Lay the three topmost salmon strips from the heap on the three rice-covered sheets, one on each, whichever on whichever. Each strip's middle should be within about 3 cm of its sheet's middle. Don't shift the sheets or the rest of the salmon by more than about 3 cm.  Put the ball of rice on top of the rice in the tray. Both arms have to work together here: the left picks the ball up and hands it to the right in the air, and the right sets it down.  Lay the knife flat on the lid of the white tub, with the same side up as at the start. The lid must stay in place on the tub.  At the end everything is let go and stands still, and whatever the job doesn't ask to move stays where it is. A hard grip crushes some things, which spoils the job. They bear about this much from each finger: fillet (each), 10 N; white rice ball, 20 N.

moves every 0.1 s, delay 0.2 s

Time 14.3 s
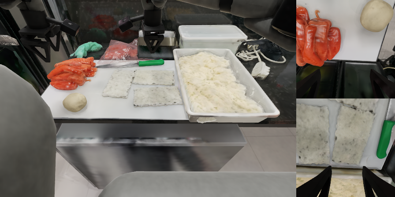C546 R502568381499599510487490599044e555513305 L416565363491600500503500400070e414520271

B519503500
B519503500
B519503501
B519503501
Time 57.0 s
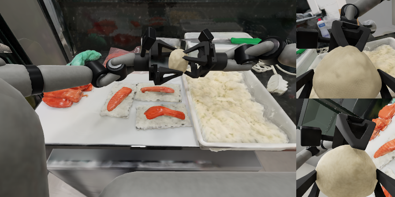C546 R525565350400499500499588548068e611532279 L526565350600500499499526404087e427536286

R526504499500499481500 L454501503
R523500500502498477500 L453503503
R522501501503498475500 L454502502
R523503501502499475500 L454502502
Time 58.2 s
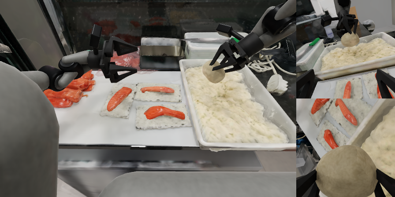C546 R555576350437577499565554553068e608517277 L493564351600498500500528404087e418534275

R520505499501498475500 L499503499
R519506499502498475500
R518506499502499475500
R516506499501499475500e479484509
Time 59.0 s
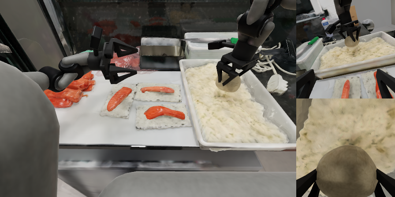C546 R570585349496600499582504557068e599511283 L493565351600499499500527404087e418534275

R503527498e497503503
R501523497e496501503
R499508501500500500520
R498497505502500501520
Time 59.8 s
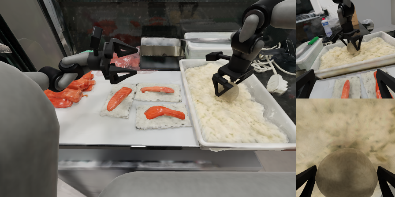C546 R572596349500600500582500557087e597512284 L493565351600499499499527404087e418534275

R500498500
R500498500
hold
hold
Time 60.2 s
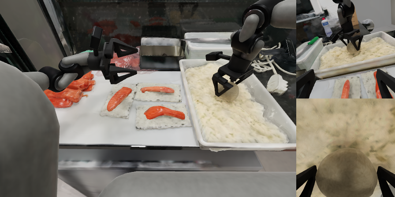C546 R572595349500600500582500557087e597512284 L493565351600499499499527404087e418534275

hold
R500485500
R500471500
R500451501
R502442500
R502450499e488472487
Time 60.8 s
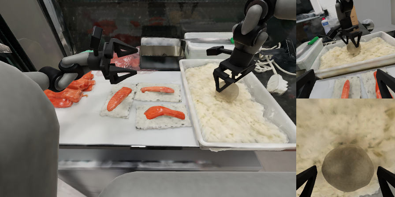C546 R571588349499600500582501557087e596509283 L493565351600499499499527404087e418534275

R501463499e486474489
R502482500
R500494500
R501503498
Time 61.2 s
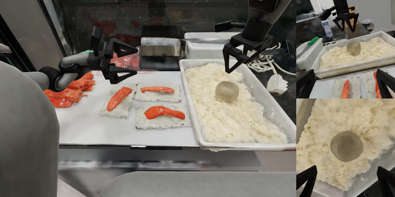C546 R572569350499600501582500557087e593500279 L493565351600499499499527404087e418534275

R502503498
R502503498
R502503498
R501502499
hold
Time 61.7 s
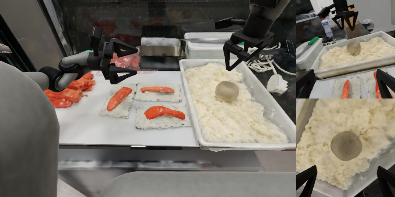C546 R572569350500600501582499557087e592499278 L493565351600499499499527404087e418534275

hold
hold
hold
hold
hold
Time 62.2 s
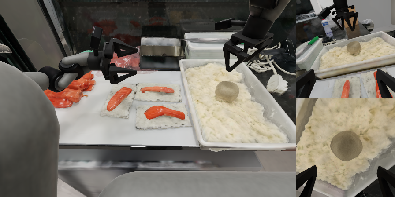C546 R572569350500600501582500557087e592499278 L493565351600499499499527404087e418534275

hold
hold
hold
hold
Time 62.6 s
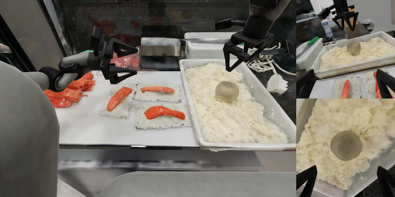C546 R572569350500600501582500557087e592499278 L493565351600499499499527404087e418534275

hold
hold
hold
hold
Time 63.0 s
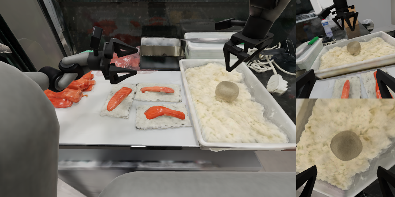C546 R572569350500600501582500557087e592499278 L493565351600499499499527404087e418534275

hold
hold
hold
hold
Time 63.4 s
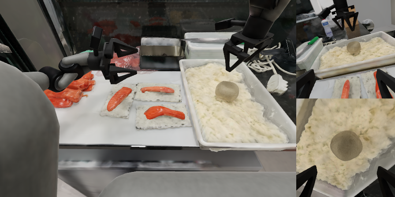C546 R572569350500600501582500557087e592499278 L493565351600499499499527404087e418534275

done
